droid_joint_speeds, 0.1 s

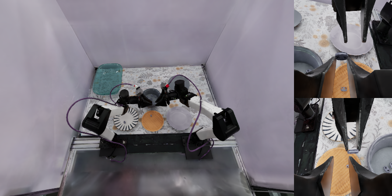R joints 27 79 48 3 -63 -12, 226 -19 196, -6 97 -23, 97 1 -24, 27. L joints -25 88 31 56 64 -9, 243 20 169, 2 -100 -2, -98 -3 19, 20. Camera -179 38 941, 51 1 -86, -2 -100 -2

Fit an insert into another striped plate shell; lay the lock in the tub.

[0.12, 0.11, 0.60, -1.45, 0.55, -0.78, 0.71, -0.03, 0.21, 1.09, -1.99, -0.28, 1.22, 1.00]
